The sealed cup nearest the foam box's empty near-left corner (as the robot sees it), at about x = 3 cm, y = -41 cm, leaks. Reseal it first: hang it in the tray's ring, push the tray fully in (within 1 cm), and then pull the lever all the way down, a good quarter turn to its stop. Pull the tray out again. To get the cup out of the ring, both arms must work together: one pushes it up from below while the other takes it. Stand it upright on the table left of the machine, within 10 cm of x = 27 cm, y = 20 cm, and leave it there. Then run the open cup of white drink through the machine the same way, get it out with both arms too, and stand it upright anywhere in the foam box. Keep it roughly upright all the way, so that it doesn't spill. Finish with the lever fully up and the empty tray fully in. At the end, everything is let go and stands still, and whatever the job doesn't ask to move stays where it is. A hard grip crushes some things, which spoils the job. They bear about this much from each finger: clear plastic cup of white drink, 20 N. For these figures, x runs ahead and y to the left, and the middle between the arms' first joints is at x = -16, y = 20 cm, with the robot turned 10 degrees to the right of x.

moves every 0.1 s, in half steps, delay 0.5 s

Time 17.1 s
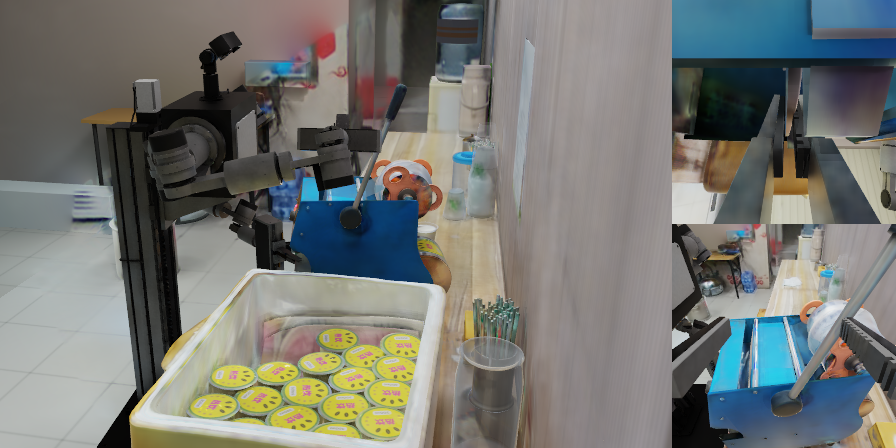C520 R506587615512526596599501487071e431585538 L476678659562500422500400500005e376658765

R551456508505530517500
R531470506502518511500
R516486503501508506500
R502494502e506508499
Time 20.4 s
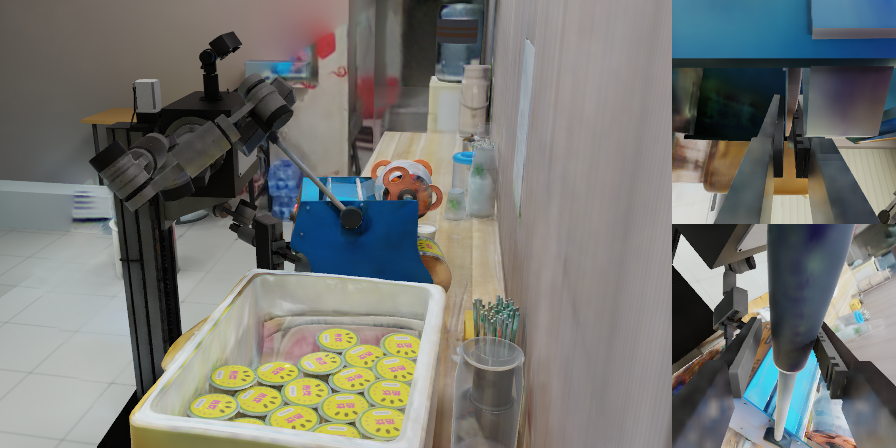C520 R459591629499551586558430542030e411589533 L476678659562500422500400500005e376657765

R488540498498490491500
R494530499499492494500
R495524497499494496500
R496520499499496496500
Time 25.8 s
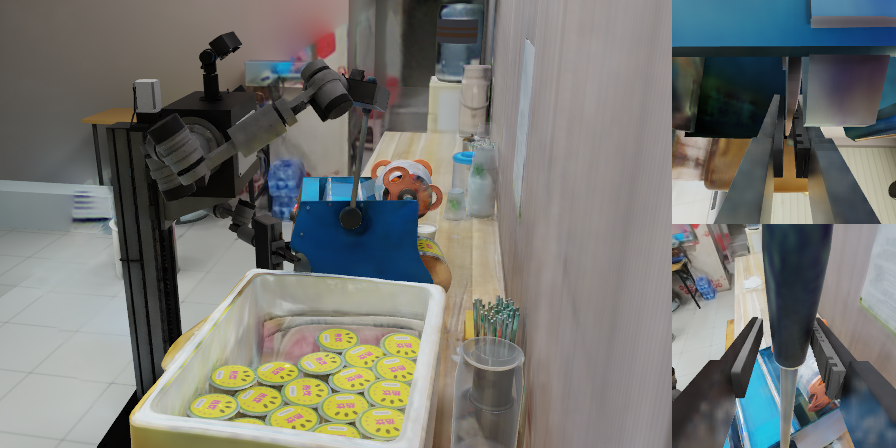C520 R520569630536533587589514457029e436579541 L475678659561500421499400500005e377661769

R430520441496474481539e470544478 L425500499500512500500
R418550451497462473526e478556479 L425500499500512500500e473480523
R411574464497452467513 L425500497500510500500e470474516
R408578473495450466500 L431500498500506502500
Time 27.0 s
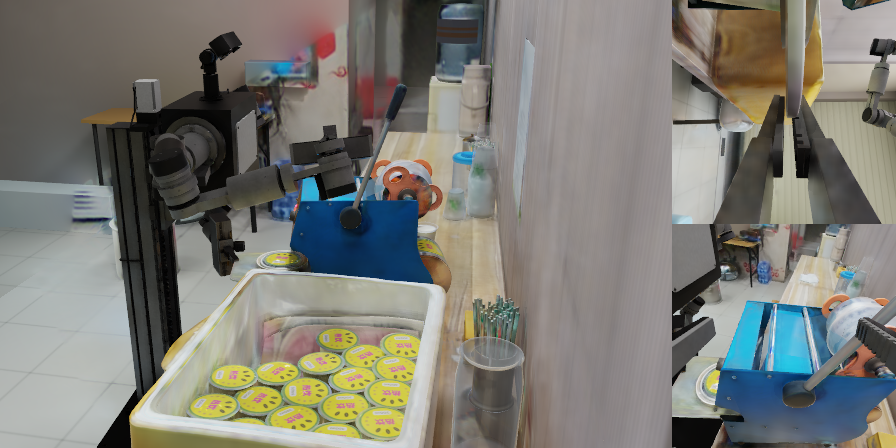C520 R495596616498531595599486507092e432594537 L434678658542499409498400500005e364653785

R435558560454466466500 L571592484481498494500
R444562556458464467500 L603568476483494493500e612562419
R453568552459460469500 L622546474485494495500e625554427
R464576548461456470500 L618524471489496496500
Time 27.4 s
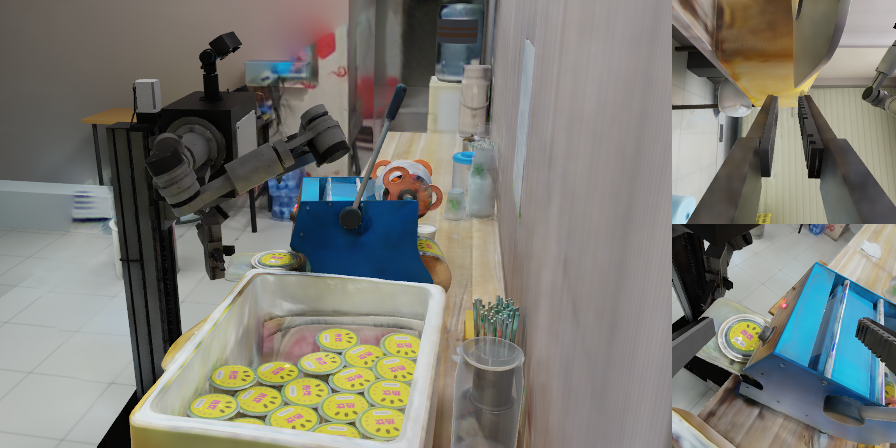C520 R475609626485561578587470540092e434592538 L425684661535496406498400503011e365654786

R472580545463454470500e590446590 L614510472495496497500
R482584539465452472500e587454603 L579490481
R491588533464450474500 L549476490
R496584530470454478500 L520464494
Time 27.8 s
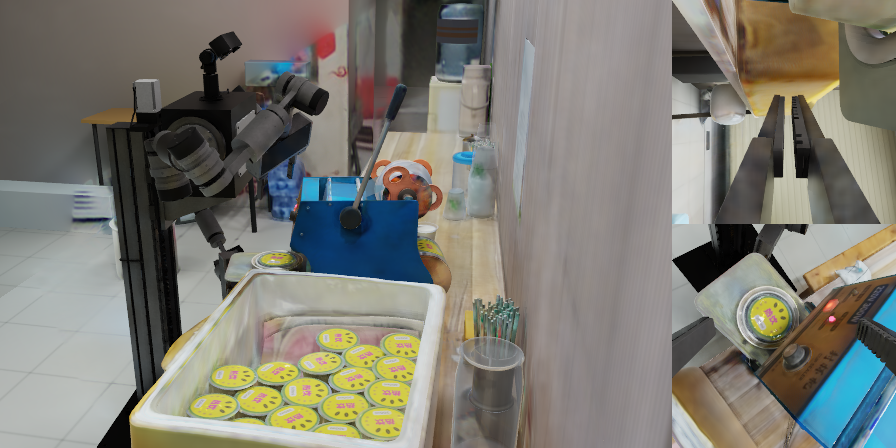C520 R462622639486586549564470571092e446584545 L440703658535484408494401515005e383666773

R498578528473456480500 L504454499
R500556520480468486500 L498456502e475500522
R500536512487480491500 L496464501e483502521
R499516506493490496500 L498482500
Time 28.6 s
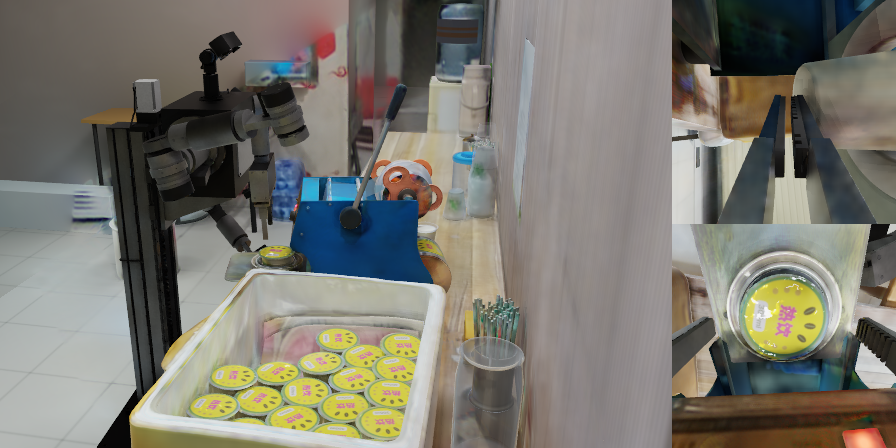C520 R456654652505600502500498600092e477573586 L463695653538480409492402518004e396671768

R499522496
R500542490502500502500
R500554492
R501562494
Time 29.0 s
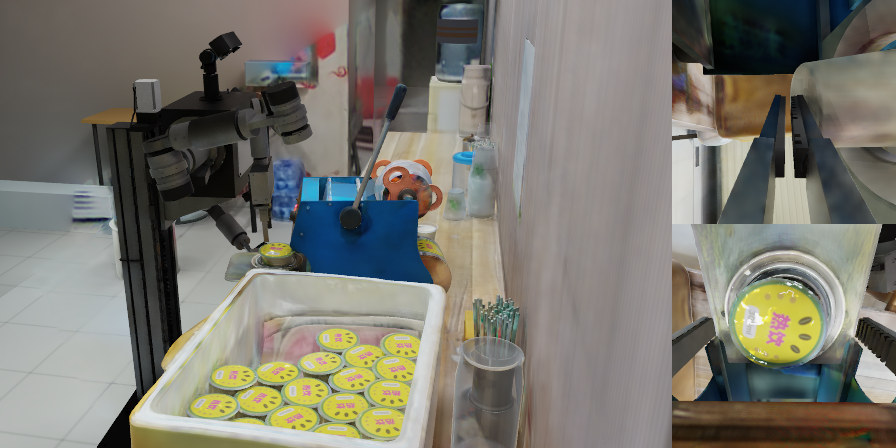C520 R456656653506600500498501600092e478574589 L462694653537480409492402518004e395671770

R513536498
R522510500
R524502501 Le506506509
R524500501 Le508508510
R515500499500500500494
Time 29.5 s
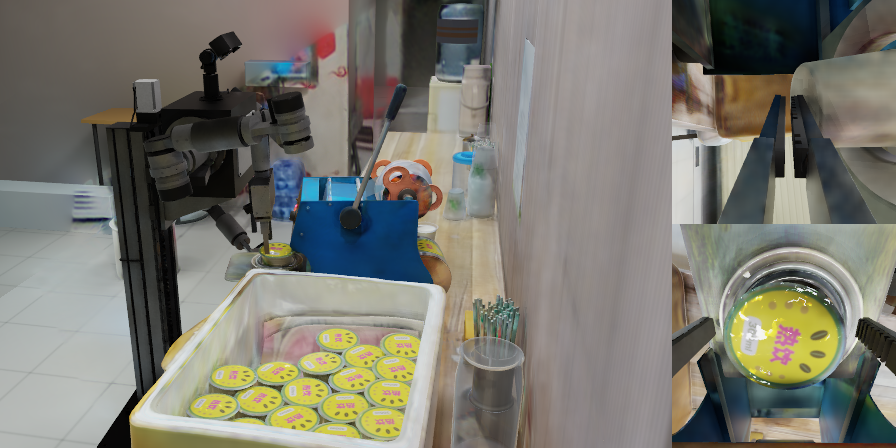C520 R457665651505600500498500600092e480578588 L462694653537480409492402518004e395671770

R504500499500500500494
R500500500500500500488
R500500500500500500488
R495482505501500496488 L492504521
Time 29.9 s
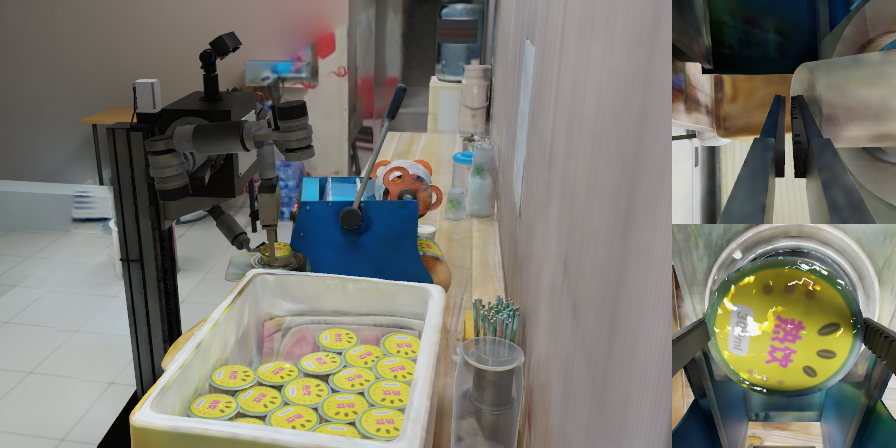C520 R461668651505600500497500600092e480582586 L462694653538480409492402518004e395672770

R488464508500500492494 L483508542
R482444507500500488494 L481512574505496497540
R478428508501500484494 L479516602509492496540
R480408508500500488504e468412518 L496508620516480491540
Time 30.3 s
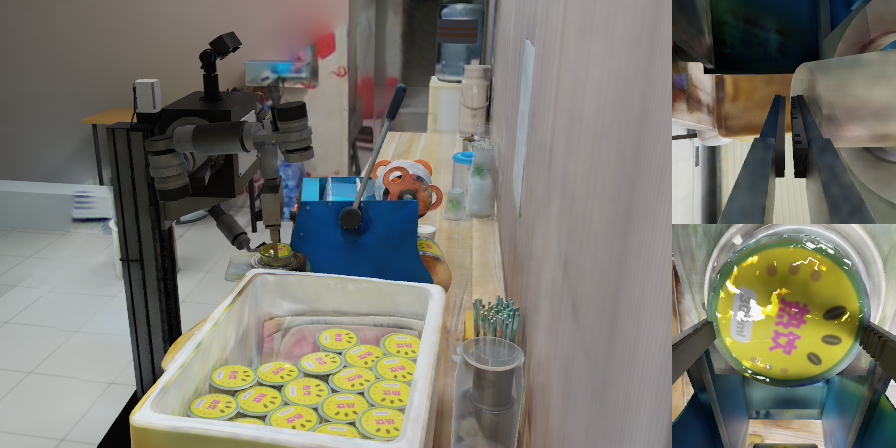C520 R462668651505600500498500600086e480581586 L462694653537480409493402518004e395672771

R482392509499500494500e458412506 L513500629525472487533e405446544
R494434560500502500500 L523494627529468486520e407432524
R505482607501504506500 L532490625532464482507
R506498624500506510500 L545486621533466480500
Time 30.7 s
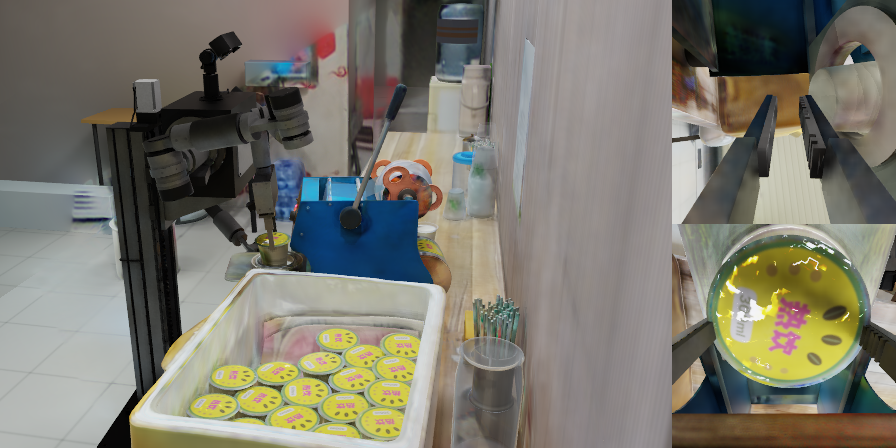C520 R459659652512599501498500600086e478574589 L460694664539480410489402517021e389671779

R506500622500506510500 L554488617533468478500
R515510619500504510500 L572486608534472472532e482474476
R526520615500506510500 L586486599535476470532e505498475
R548538597498506508500 L599486583533482468522
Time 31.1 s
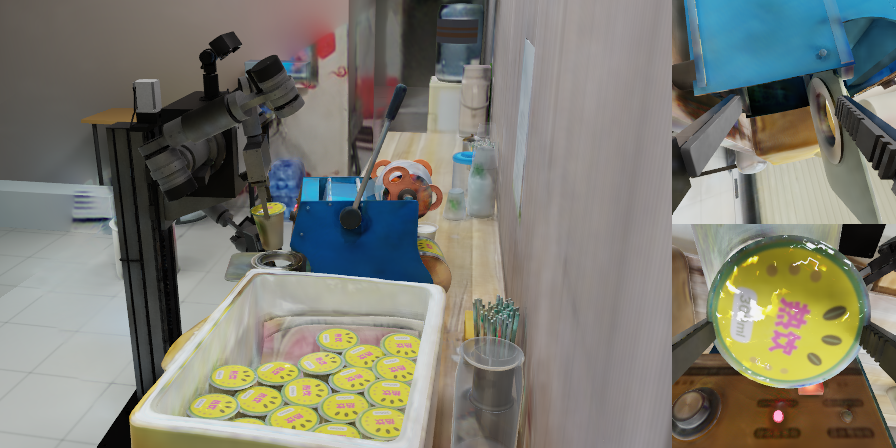C520 R457642661515599500500500600086e474560599 L464692692556490418476403495060e372661787

R567554581499506504500e503538564 L608486573533488466508
R581566553500506502500e508542540 L617486565534492464500
R587572532500504500500 L621486559533494466500e581568502
R592576521 L621490565535494468500e587562503
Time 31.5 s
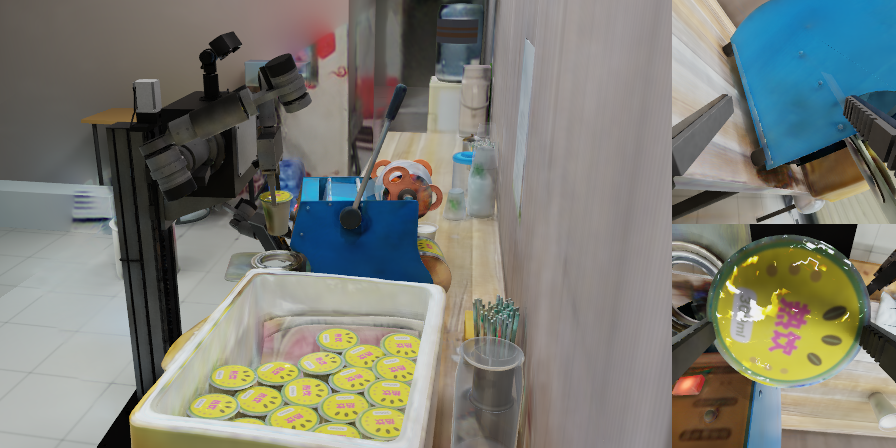C520 R460644688507600500505499600086e477564621 L478690717573497432463414464077e365653786

R592576519500504500500 L614498570534492472500
R593576517500506500500 L609504575533490478500
R592576519 L606510583534490482500
R577582514500504500500 L600518592535488487500
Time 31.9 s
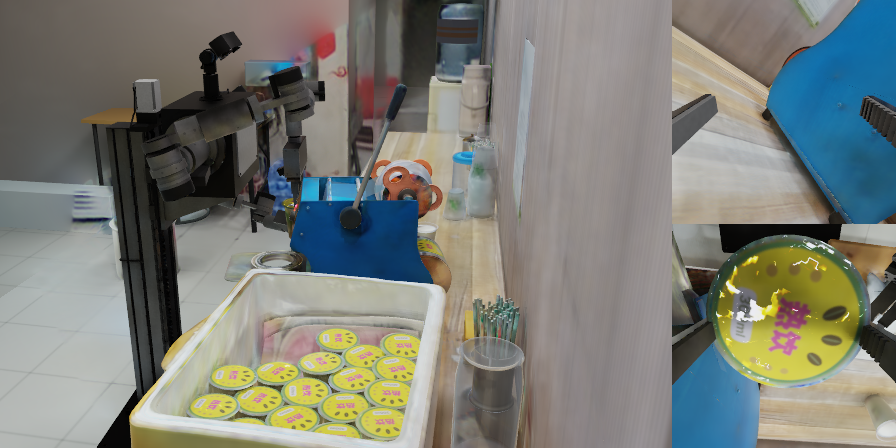C520 R476656703504600500509500600086e478573635 L502687733578494437448439441092e376663787

R561588510 L593522594534486493500
R534576505 L588528598534486495500
R512564500 L589530596532486494500e571516521
R502544500 L595524556523490497500e582514500
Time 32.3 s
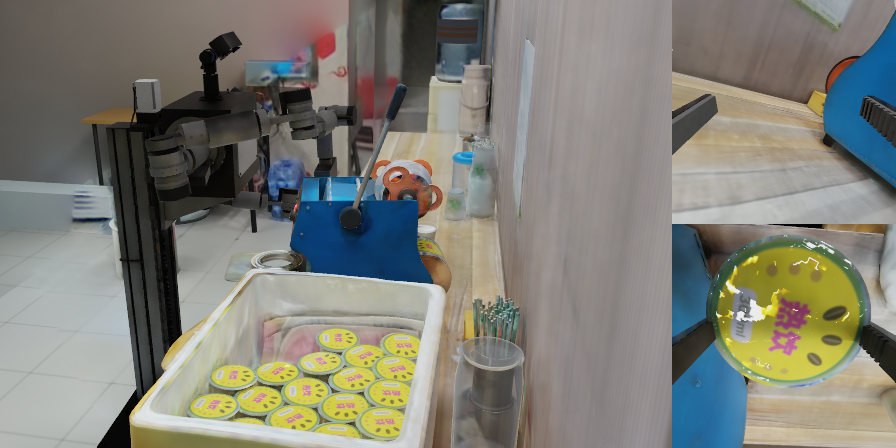C520 R497672707505600500511500599086e480585640 L526687748580496441443466425092e393675791

R500530500 L598516518515494497500
R500514500500502500514 L575506495509498498500
R500502500500500500507 L550500484
L525496489
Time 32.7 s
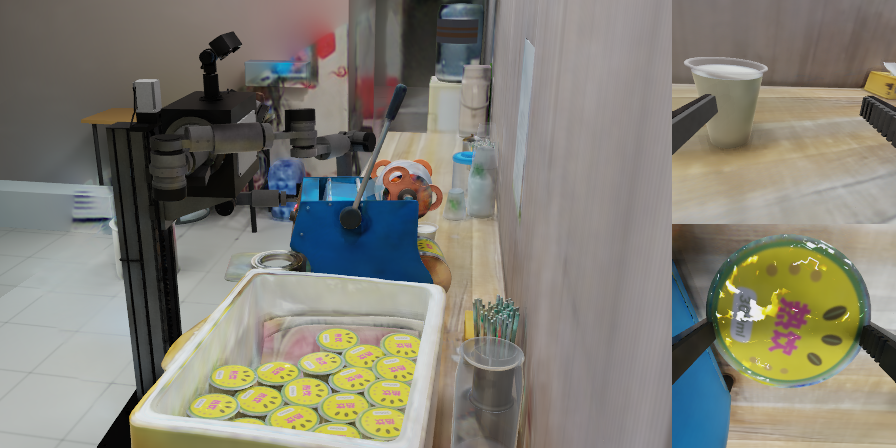C520 R508689709505600500513500599086e480597645 L545694769586506450450490414092e408680799

L507496497
R498482502
R496466501
R494448501
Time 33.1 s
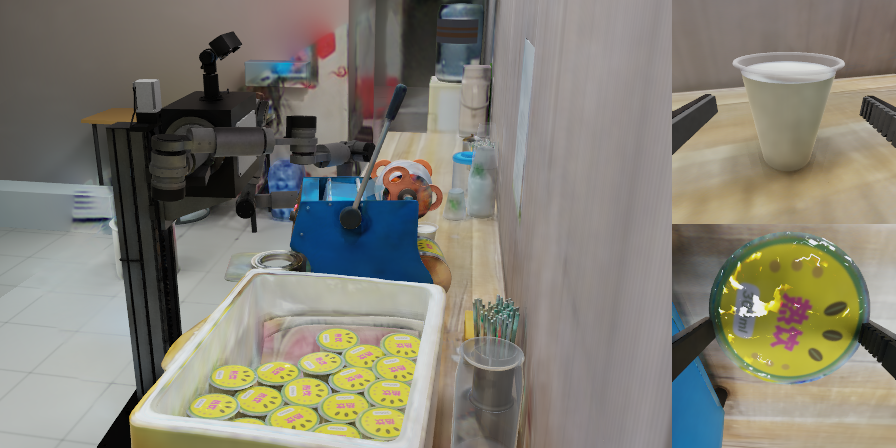C520 R508694709504600500513500599090e480600646 L563698773588510454454500411092e423682799

R491434502
R493446503
R498462502
R500480500
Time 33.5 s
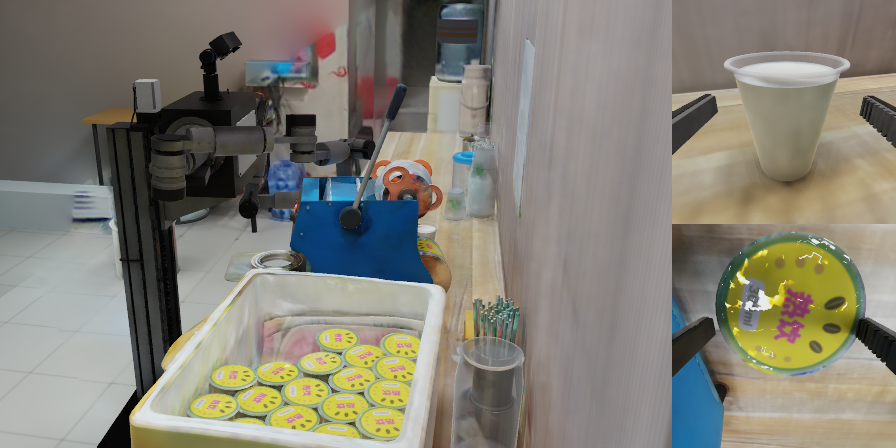C520 R508692709505600500512500599092e480598646 L565698772588510454453501411092e426682798

R500496500
hold
hold
L511506496
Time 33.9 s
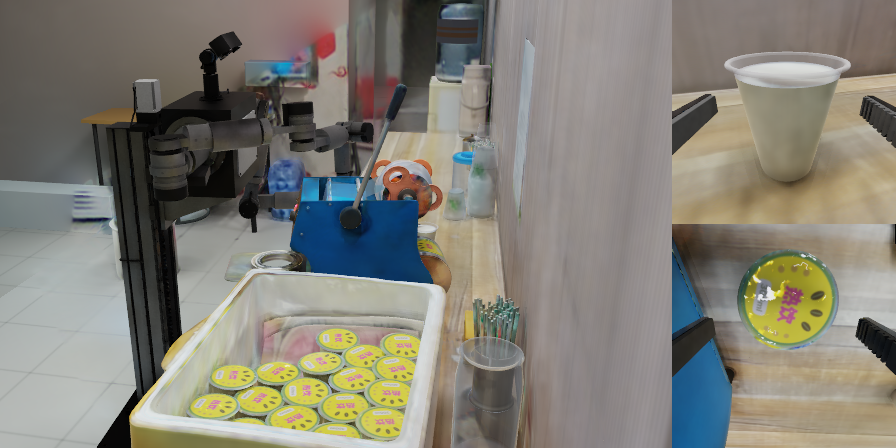C520 R506680710505600500512500599092e479592645 L565698772588510454454501411092e426682798

L522512490500498502500
L536510483498500502495
L545508479500500500495
L538504483500500500493
L527500487500500500494
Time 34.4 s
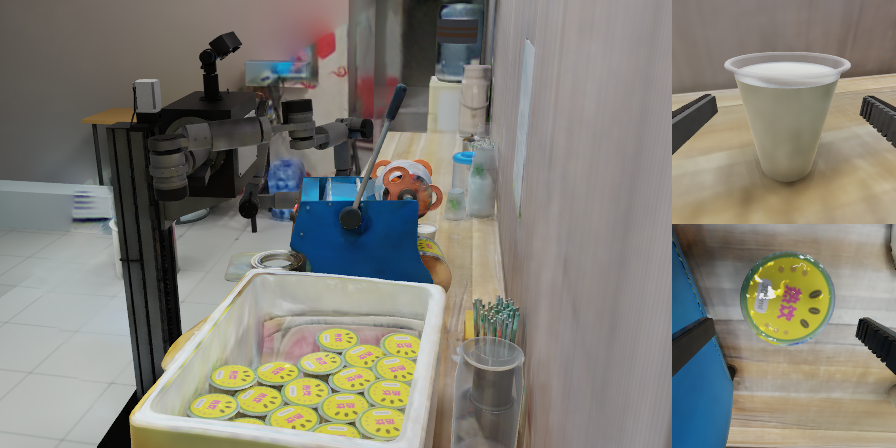C520 R506679710505600500512500599092e479591645 L565698772588510454454501411092e427682798

L514502493500500500493
L505498497500500498493
L500498500500500500493
L500500500500500500493
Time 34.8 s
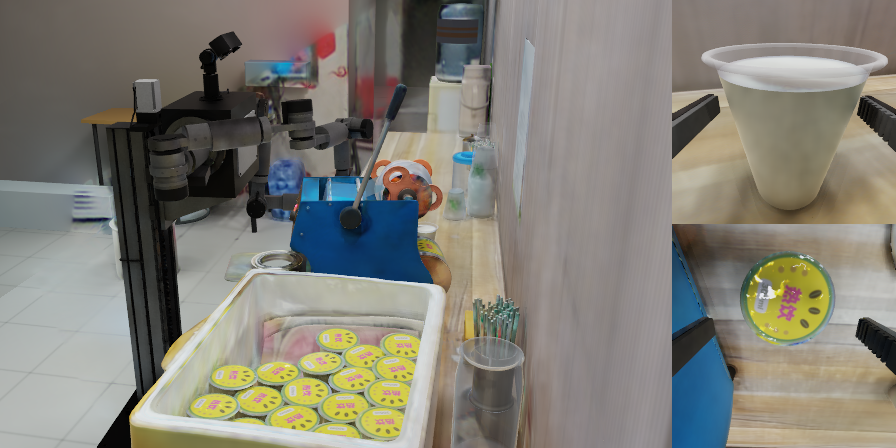C520 R506679710505600500512500599092e479591645 L573700769588510454454500411087e433682797

L500502500500500500493
L500498500500500500493
L500500500500500500493
L500500500500500500495
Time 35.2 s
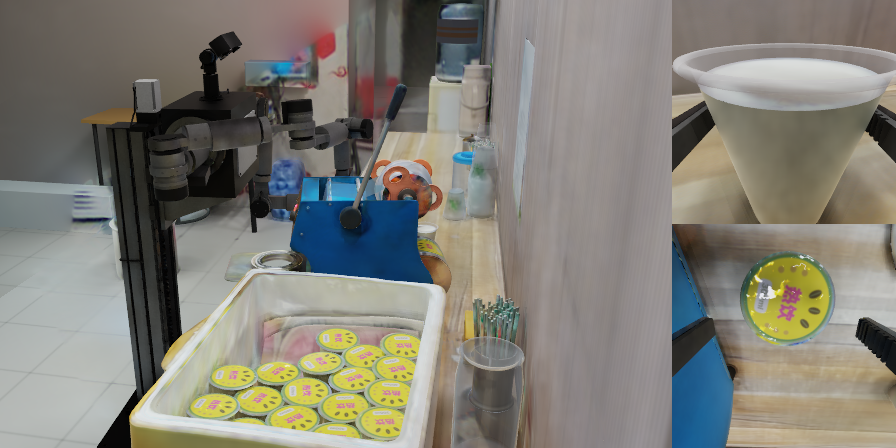C520 R506679710505600500512500599092e479591645 L575701767588510454454500411079e436681796

R494482501 L498482500500500500495
R485466503 L496464499500500500506
R471446502 L464462495500498500500
R459432502500496500500 L433464488500496500500
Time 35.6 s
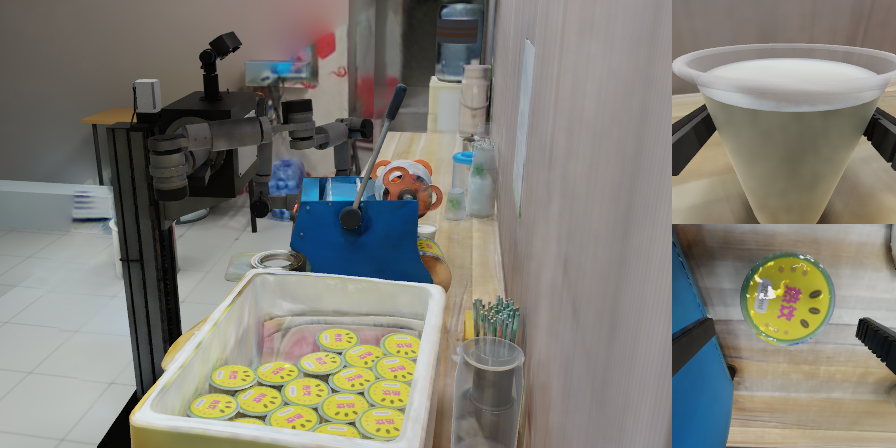C520 R506679710505600500512500599092e479590645 L575700767588510454454500411074e436681796

R447434499500490500500 L404484482502494500500
R436442495498486498500 L384494480502494500500
R426456491498482498500 L374498478500494502500
R418466490500478500500 L372500478500494502500
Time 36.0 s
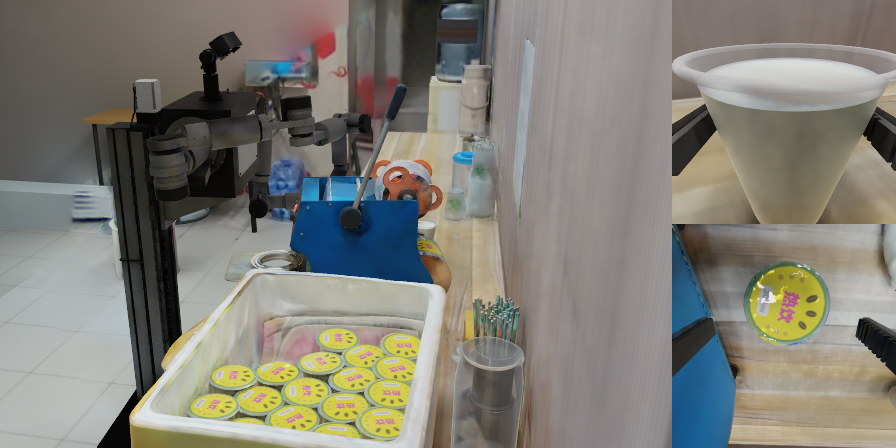C520 R503674710505600500513500599092e479587644 L574696767589510455455500411074e433681795

R421474486500476500500 L374498477500494502500
R423478486500476500500 L377494473
R443484490500482500500 L377496463
R461490492500488500500 L379492453
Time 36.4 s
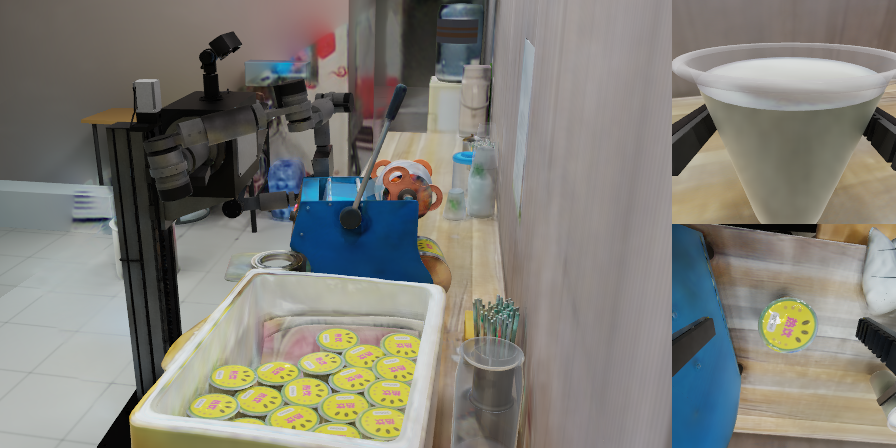C520 R490661710505600500504500600092e478578641 L552691763590510458458501409074e411679785

R482494496 L385486442500502502500
L390486437500506502500
L399480426498510502500
L404476419497512504500
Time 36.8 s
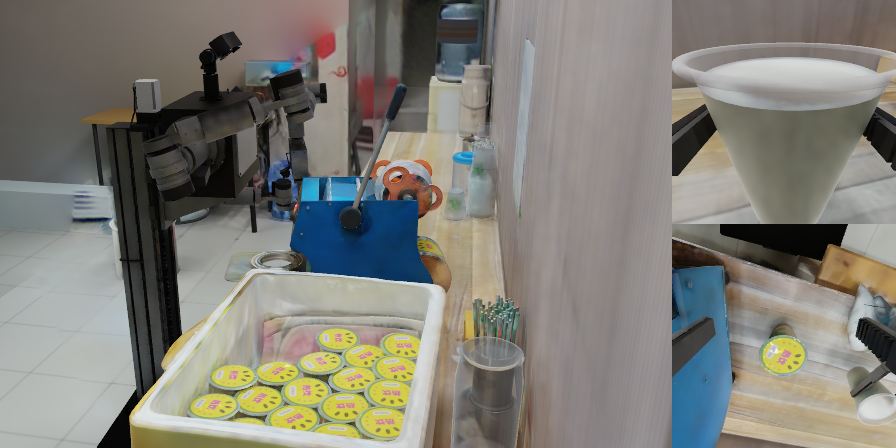C520 R473655707505600501487500599092e477573638 L525689757591510461460501408074e385668779

L414474413500514502500
L421472406500516502500
L426470403498516502500
L428470402500518500500
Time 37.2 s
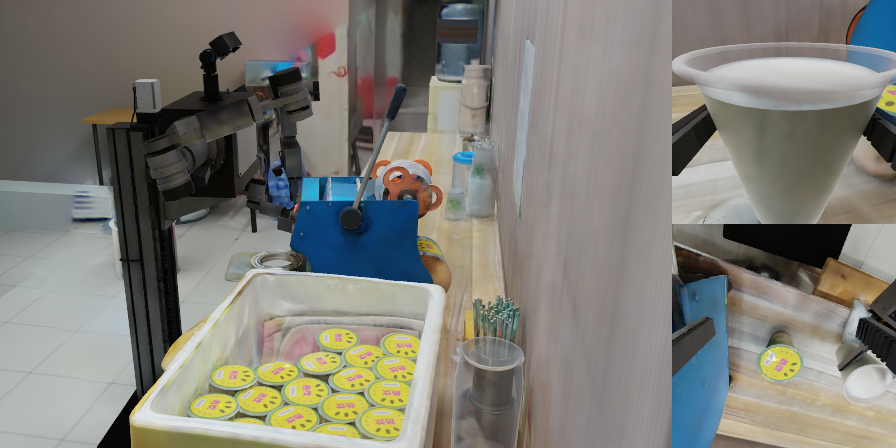C520 R470654706504600501484500599092e477572637 L502685744590510458458502409074e365651779

L441472417500516500500
L449478430500512502500
L463484450500508502500
L476490467500506500500
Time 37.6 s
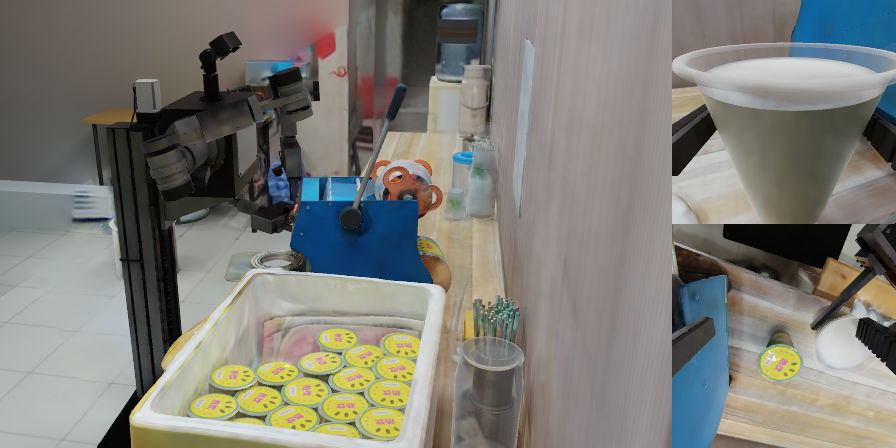C520 R470654706505600501484500599092e477572637 L483679724585510448448501415074e356637776

L491494486
L498498498
hold
hold
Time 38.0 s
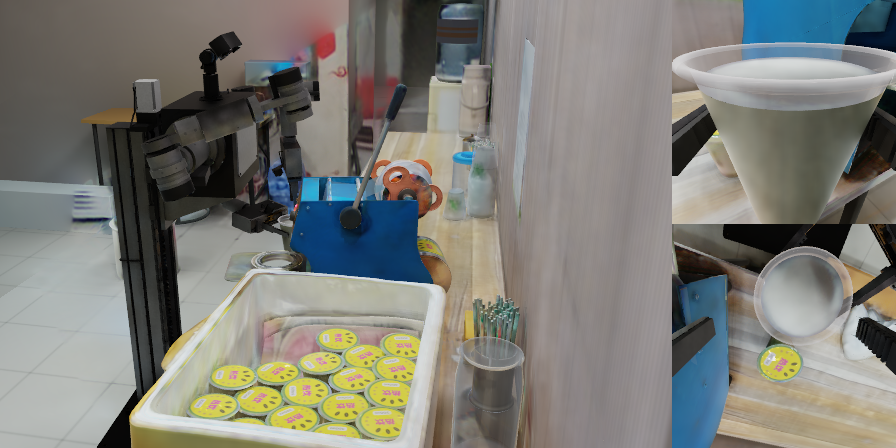C520 R470654706505600501484500599092e477572637 L471673707579511439439500421074e352629775

R502514500
R506526501
R507540504
R507550506
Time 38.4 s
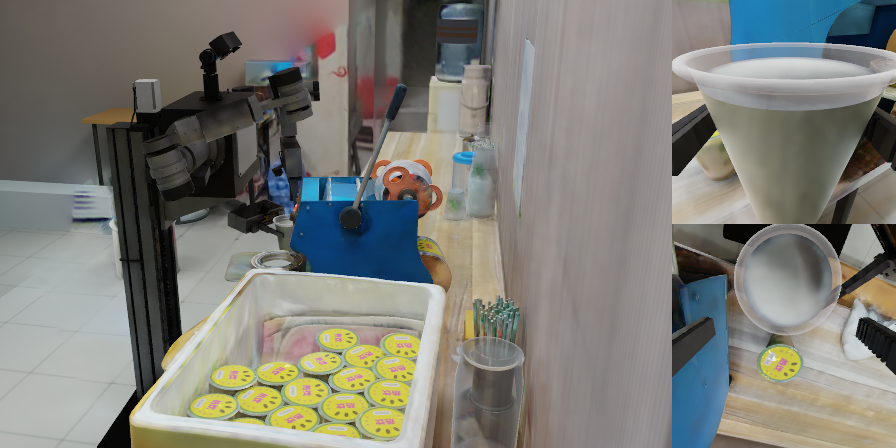C520 R470654706505600501484500599092e477572637 L469672704578511438437501422074e352627775

R502548502
R498544500
R486526499
R474508497
R474502497
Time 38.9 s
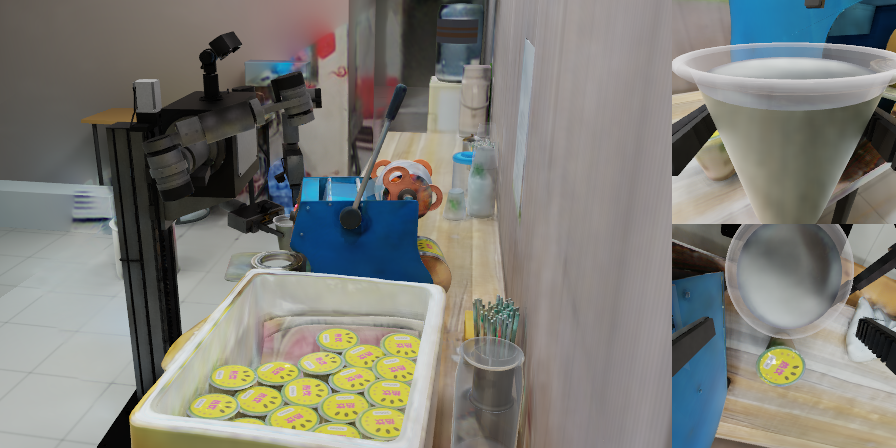C520 R472660706505600501484500599092e478575638 L469672704578511438437501422074e352627775

R476500497
R484500497500500500495
R494500499500500500495
R500500500500498500493
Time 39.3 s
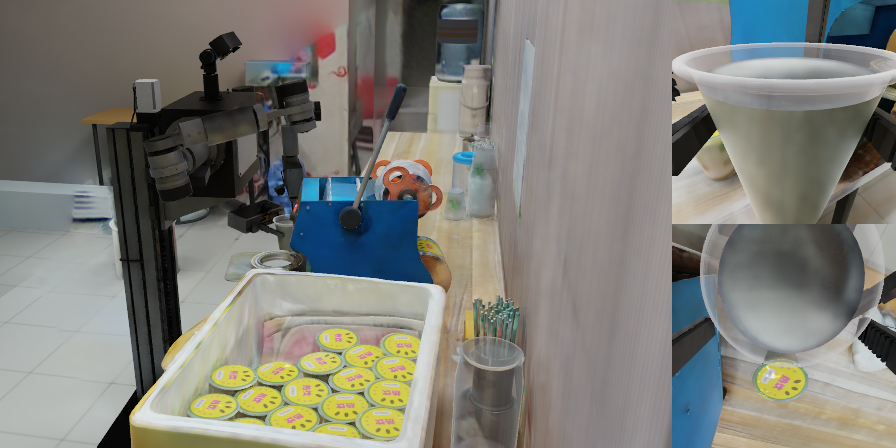C520 R470668706505600500484500599092e479579638 L469672703578511438437501422074e352627775

R500500500500498500495
R498500500500500500495
R500500500500500500506
hold
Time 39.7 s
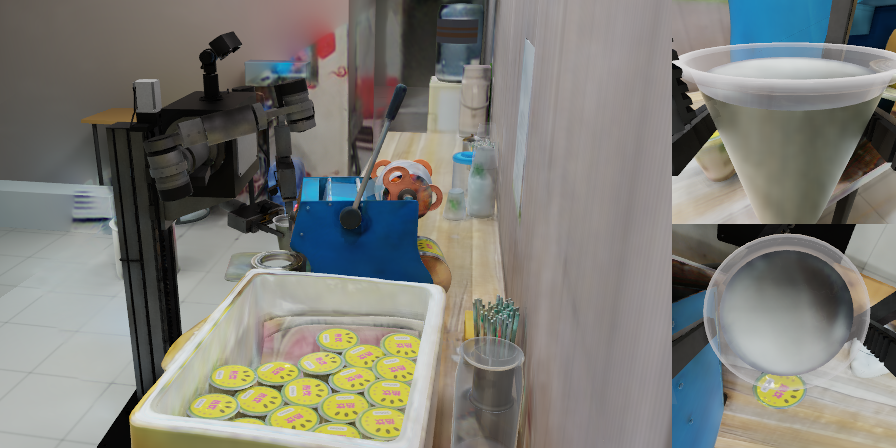C520 R466668706505600501485500599090e479578639 L469672703577511438437501422074e352627775

hold
L498500500500500500519
L498500500500500500519
L500500500500500500510
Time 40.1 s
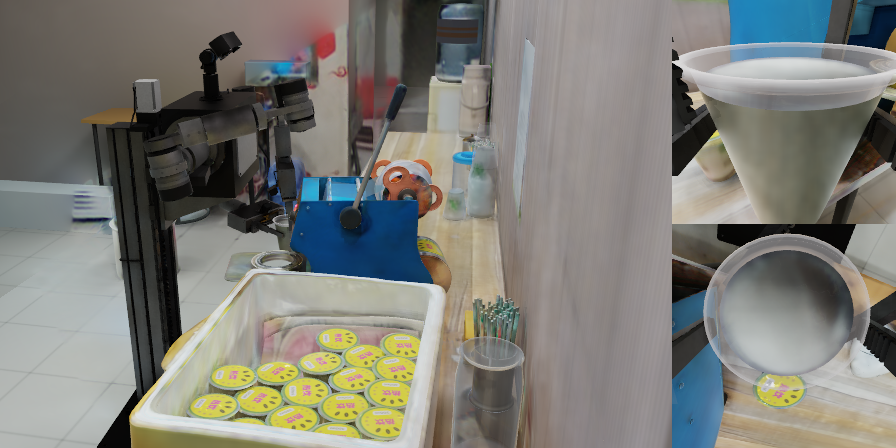C520 R466668706505600501485500599090e479578639 L469672703577511438437501422074e352627775

hold
R496482497 L481498512
R493464494 L464496527
R488442479 L440498535490500510495
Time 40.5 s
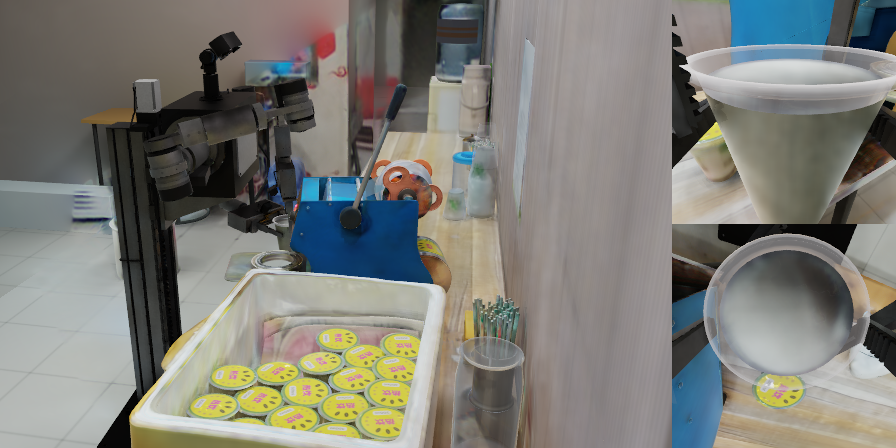C520 R466668706505600501484500599090e479578639 L469672703578510438437500422087e352627775

R484424466500502498500 L421500537480500516495
R479424441499506494500 L440510506465496530493
R474430417500510492500 L463520472453496539493
R479450400502510492500 L469522461451498541493
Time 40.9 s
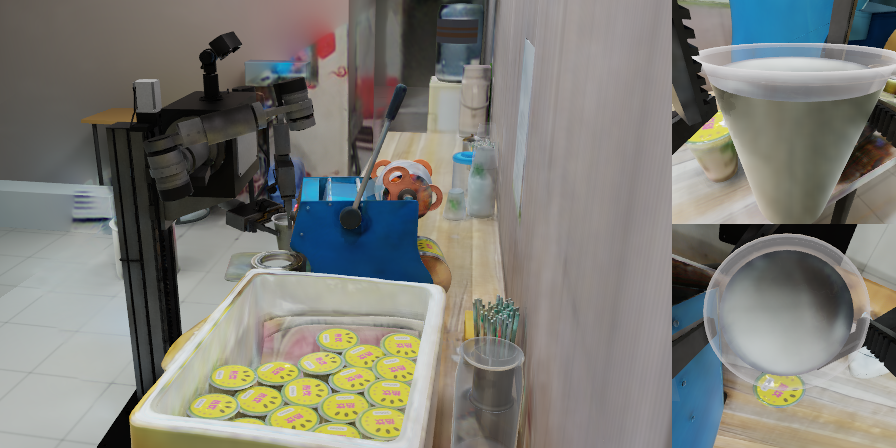C520 R465666705505600501484500599090e479576638 L467671705578510438437501422092e350625777

R486468389502508492500 L471522461453498541493
R491482384499508494500 L470518459455504542493
R495492385501508494500 L468512459454508544493
R496496399501506494500e476480397 L464508456459516543493e508552559
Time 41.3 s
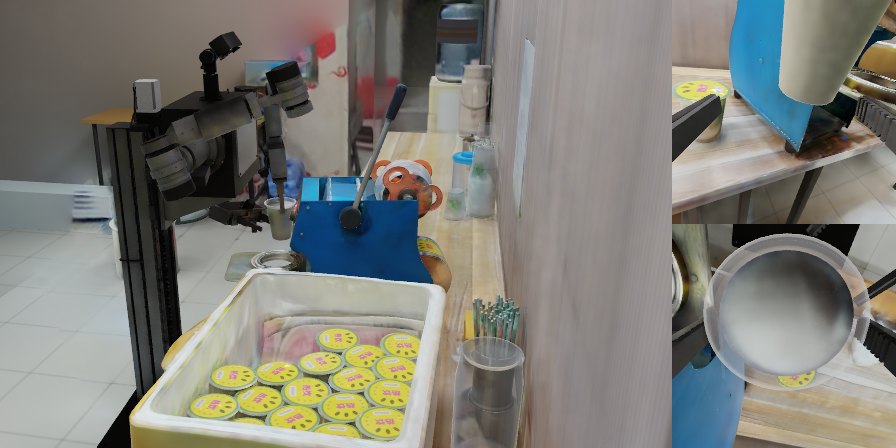C520 R461651695507600500487501599090e477567629 L453672709577510437441474424085e347617782

R498496410501506494500e470482408 L464506454459522541493e523576578
R499498436501504496500 L462502456463526540493
R500498459500504498500 L462498456464532538493
R500498482 L461496451464534536493
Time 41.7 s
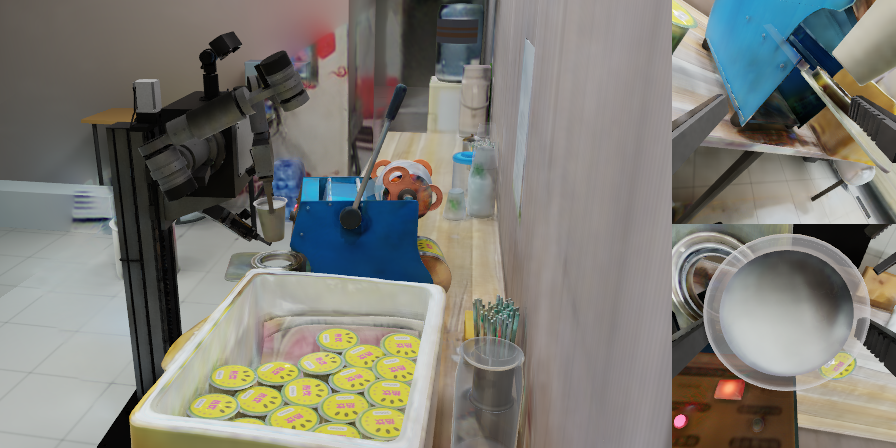C520 R457644671513599500493501600090e475560609 L447677700572511432456431442077e348623787

R501500496 L463494450465534534493
L479498432475520523493
L488498416485508513493
L498496410493500507493
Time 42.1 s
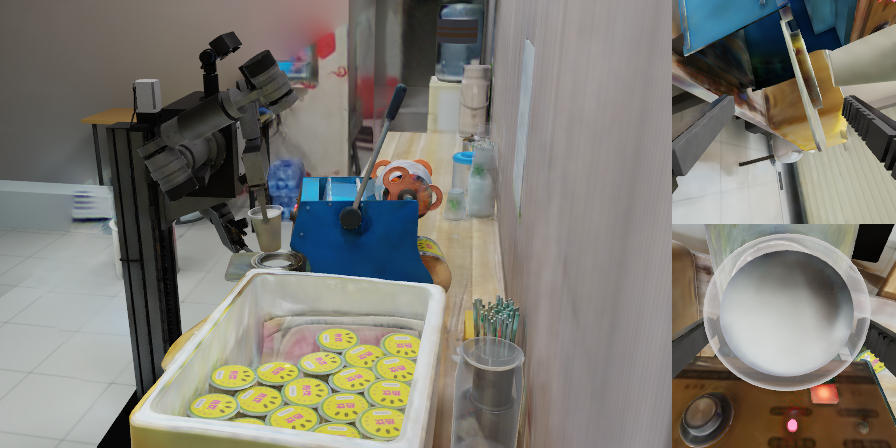C520 R456644654516599499496501600090e471557592 L439678690556509417478406475068e356641805

L506498411498494502493
L506496432498494502493
L506496452500494502493
L503500476500498500493
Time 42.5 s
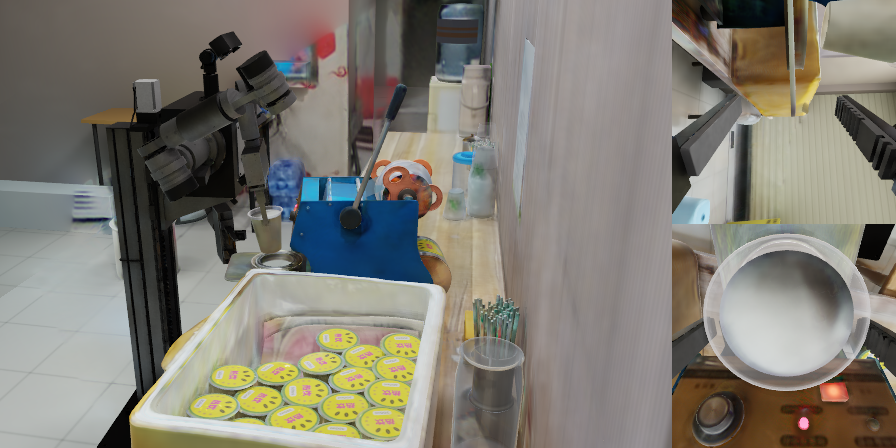C520 R456644653516599500497501600090e470557590 L432678676538501407497400498059e377664814

L501500494500500500493
L500500500500500500493e491492494
L498500500500500500493e491490494
L500500500500500500493
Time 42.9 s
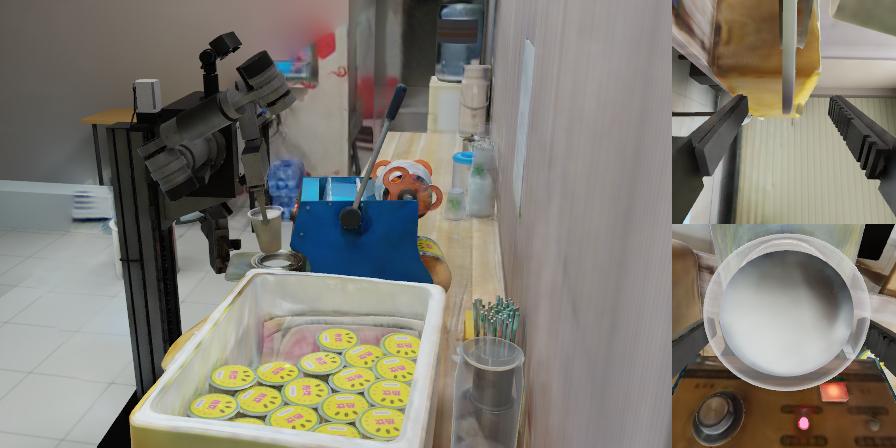C520 R456644653516599500497501600090e470557590 L432677660540499408500400501050e374664797

L500500500500500500493
L500500500500500500493
L500500500500500500493
L500500500500500500493
